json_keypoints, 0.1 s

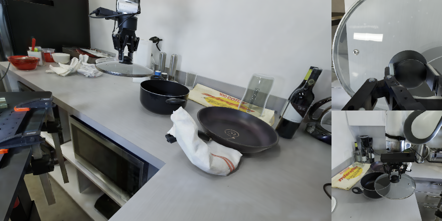R 477 204 225, -3 -3 -100, 84 54 -4, 47. Camera 309 -514 352, 44 79 -43, 90 -42 13
{"arm": {"points": [480.2, 207.1, 345.2, 448.5, 185.7, 226.6, 504.8, 222.1, 224.0]}}

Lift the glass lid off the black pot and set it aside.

{"arm": {"points": [447.8, 214.9, 346.8, 436.0, 208.1, 226.8, 459.6, 221.3, 226.8]}}
